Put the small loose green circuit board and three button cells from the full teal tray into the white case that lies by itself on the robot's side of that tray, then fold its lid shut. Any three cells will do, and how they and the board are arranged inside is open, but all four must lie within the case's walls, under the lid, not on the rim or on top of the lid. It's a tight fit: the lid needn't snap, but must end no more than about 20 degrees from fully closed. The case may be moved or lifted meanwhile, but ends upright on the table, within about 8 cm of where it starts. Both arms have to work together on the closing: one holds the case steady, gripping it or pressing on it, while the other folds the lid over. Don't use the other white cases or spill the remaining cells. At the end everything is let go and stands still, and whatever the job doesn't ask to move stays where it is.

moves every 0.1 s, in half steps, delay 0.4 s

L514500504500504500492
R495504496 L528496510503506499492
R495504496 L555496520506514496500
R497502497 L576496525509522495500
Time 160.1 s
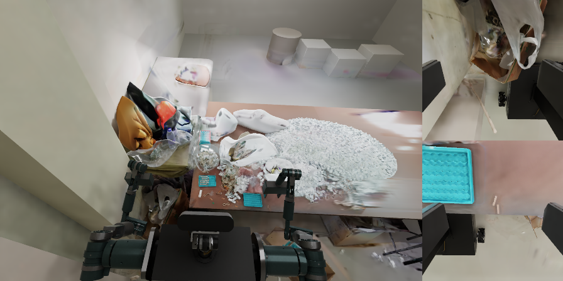C549 R610793384502600498600498500080e618774322 L400789393499600502600501499080e394773330

L596496529511530494500
L607498534514536493500
L609500535512538492500
L610500533512538492500
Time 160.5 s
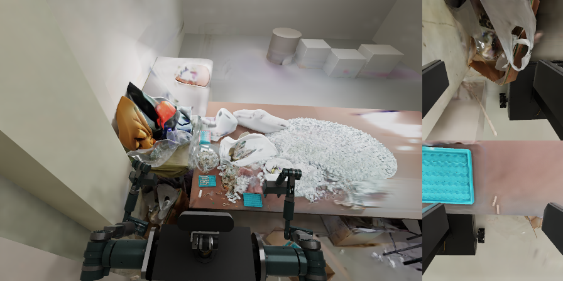C549 R610792384502600498600498500080e618774322 L408789396500600504600500490074e396773331

L612498534514536493500
L611498536514536493500
L609502535512538492500
L607504534512536492500
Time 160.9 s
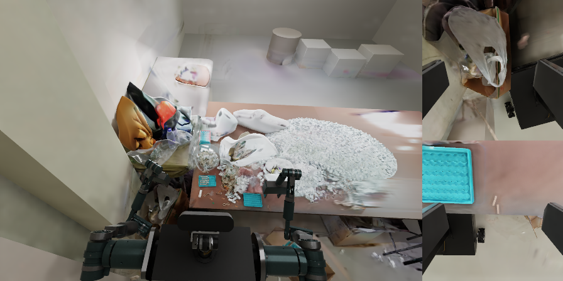C549 R610793384502600498600498500080e618774322 L431790403508599511593497464074e402772334

L609510535514536493500
L607516534514536493500e506476531
L598522530509528495500e505474533
L587526532507520499500
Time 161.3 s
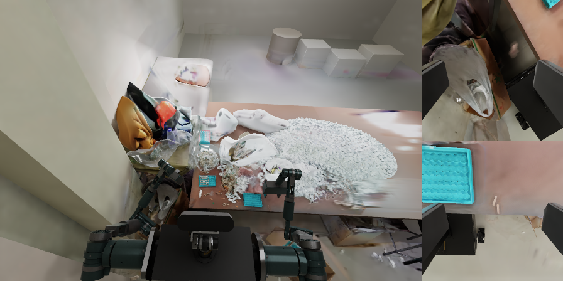C549 R610793384502600498600498500080e618774322 L455792411517597517579497439074e407770337

L575524529503508499500
L569522522
L555514518e513474525
L544510513e500474529
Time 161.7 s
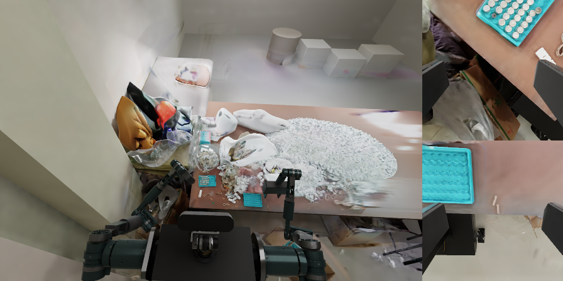C549 R610793384502600498600498500080e618774322 L477798418526595519562499422074e410766343

L527504514
L520498509
L514494504
L507492503e490494509
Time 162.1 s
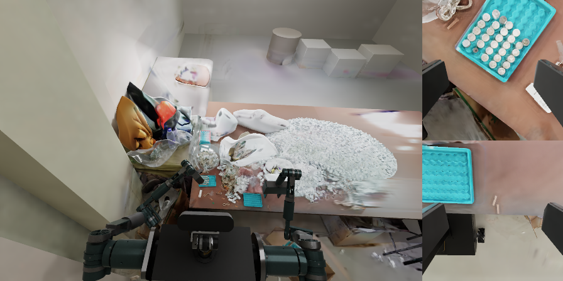C549 R610793384502600498600498500080e618774322 L490804422527594519560499420074e416761347

L504492502e488494508
L501492503
L504492502
L504492502
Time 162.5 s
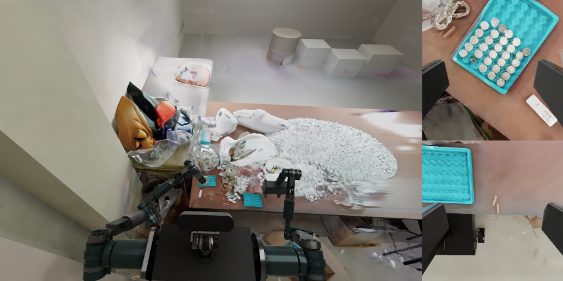C549 R610793384502600498600498500080e618774322 L493805423526595519560499420074e417759349

L502496501
hold
L510502502501500498460
L517508501501500498460
L536518503500502500469
L552524506500504500483e523470523
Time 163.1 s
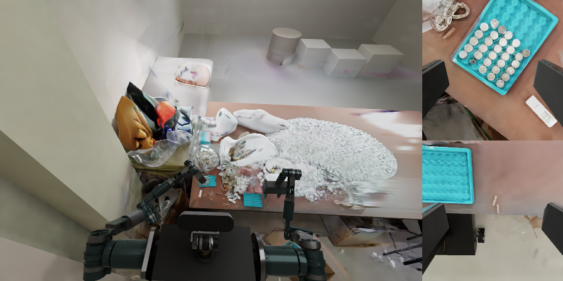C549 R610793384502600498600498500080e618774322 L493806423526595519560499420074e416758350

L556524503498504499494e522464525
L550518505
L538512504
L528506501
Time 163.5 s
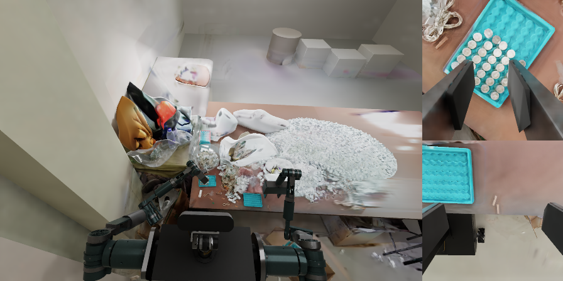C549 R610793384502600498600498500080e618774322 L500808424528594519560499420026e420757351

L509510500e496490509
L495514498502502501500e483496508
L489512500
L494510499
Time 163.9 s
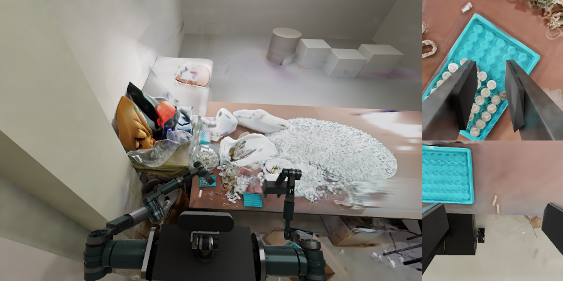C549 R610793384502600498600498500080e618774322 L509811424528594518558498419023e425752354

L496506498
L496504498
hold
hold
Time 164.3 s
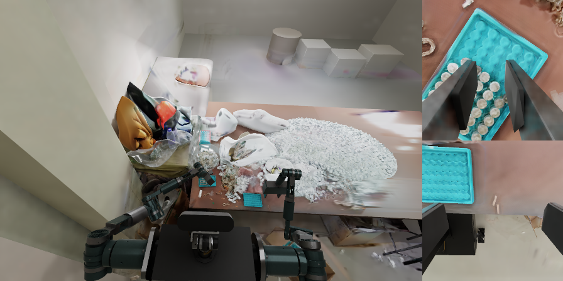C549 R610793384502600498600498500080e618774322 L508814425528594519558499419023e423751355

hold
hold
L501502498502500501478
L500502496502500501478
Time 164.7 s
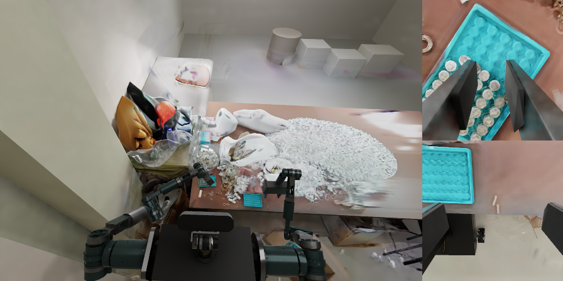C549 R610793384502600498600498500080e618774322 L508814424528594519558499419023e423751354

L500502496
L499502497
L497504497
L499504497
L499504497
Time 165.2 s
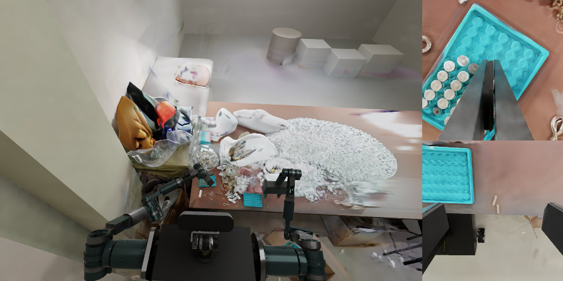C549 R610793384502600498600498500080e618774322 L508814424528594520558500418000e423752354

L499504497
L499504497
L501504498
L501504498
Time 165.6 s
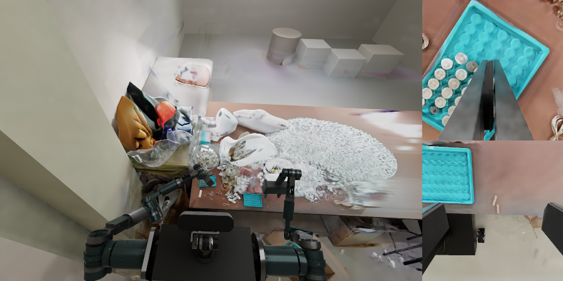C549 R610793384502600498600498500080e618774322 L508815423528594520558500418000e422753354

L499504497
L499504497
L498504499
L500504500
L500506500
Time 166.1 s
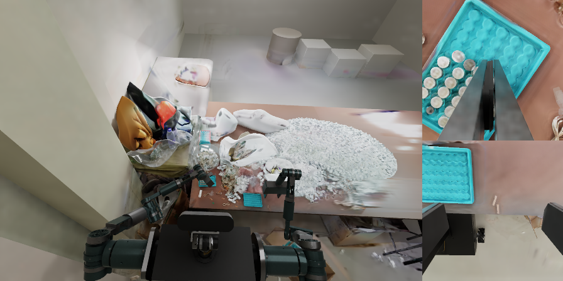C549 R610793384502600498600498500080e618774322 L508816423528594520558500418000e422753353

L500506500
L500504500
L500504500
hold
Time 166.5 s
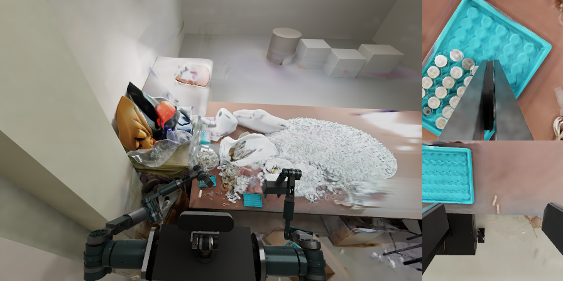C549 R610793384502600498600498500080e618774322 L508817423528594520558500418000e422753353

hold
hold
hold
L507500499
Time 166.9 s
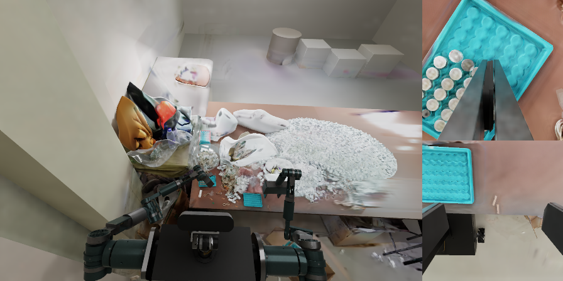C549 R610793384502600498600498500080e618774322 L508817423528594520558500418000e422754353

L514502498
L524502500
L531502499
L527500499
L521500498
L515488500
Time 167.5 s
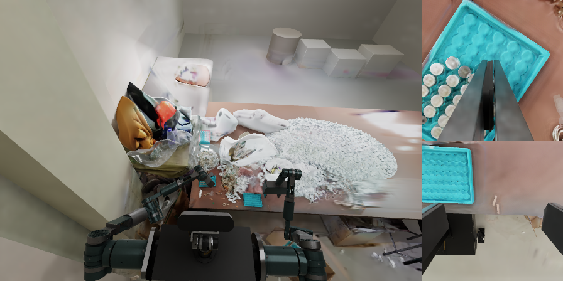C549 R610793384502600498600498500080e618775322 L510817423528594521558501418000e424753353

L513476499
L505484504498500499521
L497498507496498498521
L495502507498498499508
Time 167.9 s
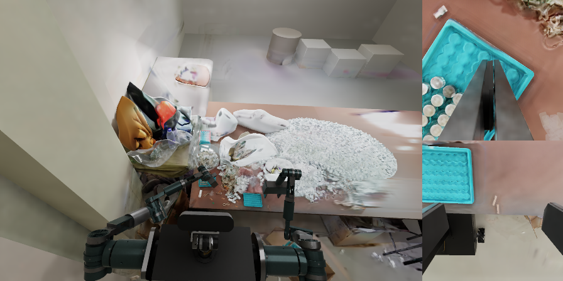C549 R610793384502600498600498500080e618775322 L515817422528594520558500418000e428751353

hold
L496504498
L495512498502502501500
L493514497
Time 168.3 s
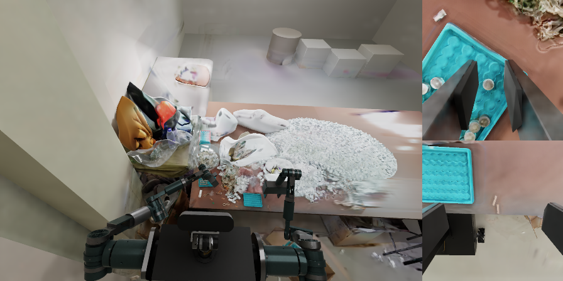C549 R610793384502600498600498500080e618775322 L516816422528594518558499419021e429750354

L495510498
L497506501
L500500500
hold
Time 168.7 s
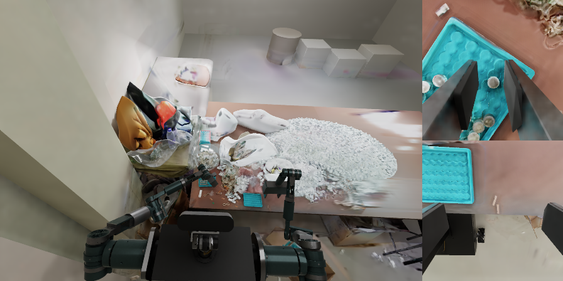C549 R610793384502600498600498500080e618775322 L514817423528594519558499419021e429750354

hold
L500500500502500501495
L500500500502500501495
L500500500500500500492
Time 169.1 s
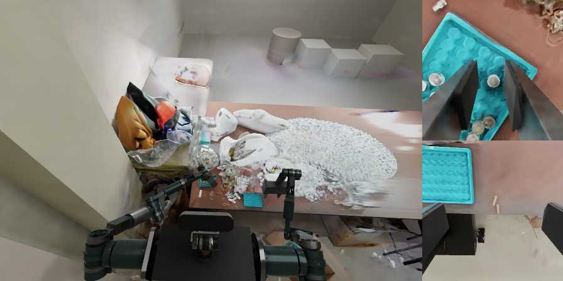C549 R610793384502600498600498500080e618775322 L514818422528594519558499419021e428751353

L499500502500500500492
L500500500500500500494
L500500500500500500495
L500500500500500500495
L500500500500500500495
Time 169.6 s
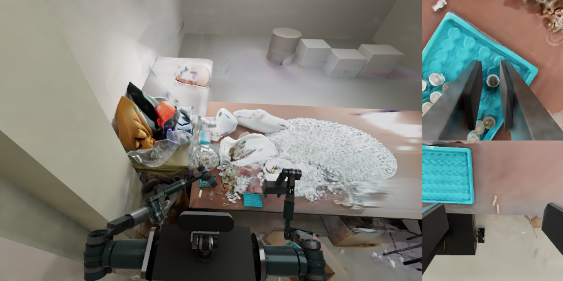C549 R610793384502600498600498500080e618775322 L514818422527594520558500418013e428751353

L500500500500500500495
L500500500500500500506
hold
L500490500
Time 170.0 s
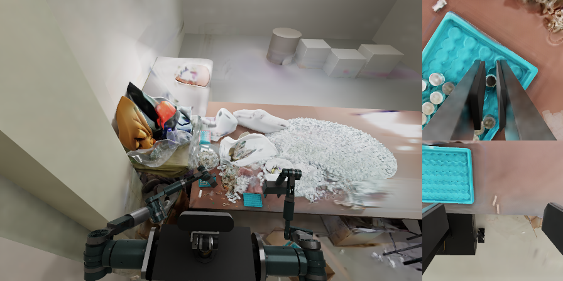C549 R610793384502600498600498500080e618775322 L514818422527594520558500418009e428751353

L500478500
L493470490503520499500
L487466481504536500500
L472480470504546500500
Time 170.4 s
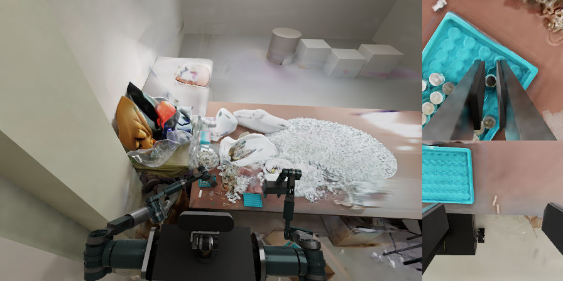C549 R610793384502600498600498500080e618775322 L514818422527594519558500418009e428751353

L466492459504556500500
L460502458504556502500
L461504459504556500500
L460502458506558501500e461518489
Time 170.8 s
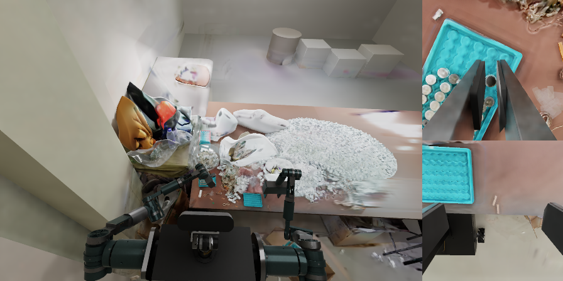C549 R610793384502600498600498500080e618775322 L512812419531594515541501409009e423751354

L460504456506558501500e471520487
L465502456503538499500
L460504456500518500500
L471504467500508500500
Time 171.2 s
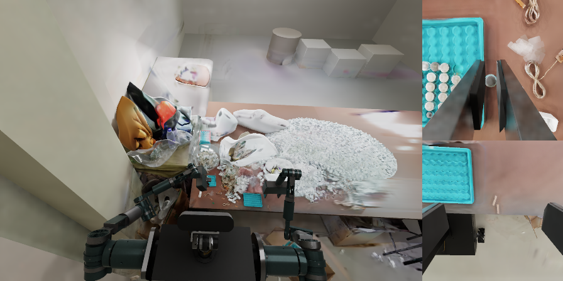C549 R610793384502600498600498500080e618775322 L504812410535593504498505400009e411753355

L482502481e494528473
L489508491497494503500e511528474
L496516494492486503500
L499514497493486501500
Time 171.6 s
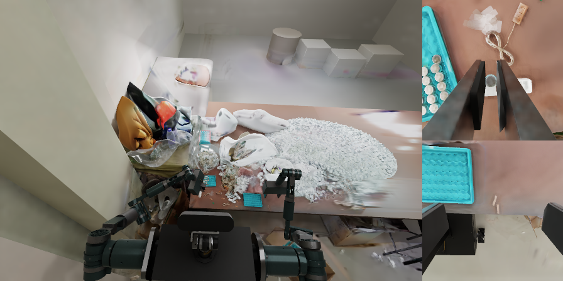C549 R610793384502600498600498500080e618775322 L496812401536593497474507404009e404757352

L499512497495490502500
L498508499497494503500
L498506499497496501500
hold
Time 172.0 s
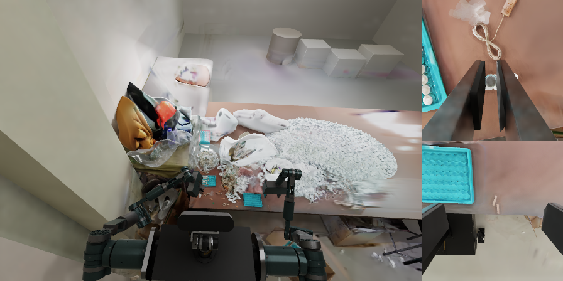C549 R610793384502600498600498500080e618775322 L495814399535594496478503402009e405761348

hold
hold
hold
L500490500
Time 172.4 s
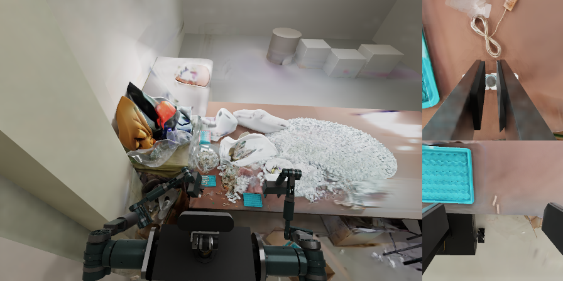C549 R610793384502600498600498500080e618775322 L494815398534594495483501402009e405762348

L499480502500502500500
L500484524503504499500
L503488547505506498500
L504494570505508498500
L506496590505510498500
L504496580507510499500
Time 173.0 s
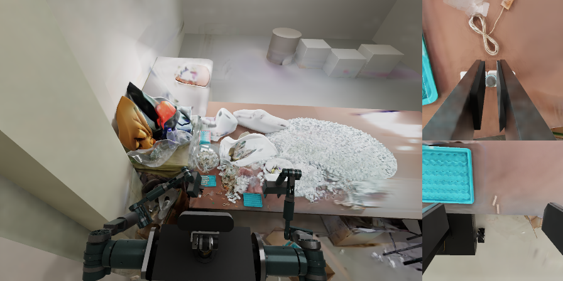C549 R610793384502600498600498500080e618775322 L494814399533594494482500402009e406760349

L503494567505508498500
L502498545
L502496529503502499500
L499506508497494501500
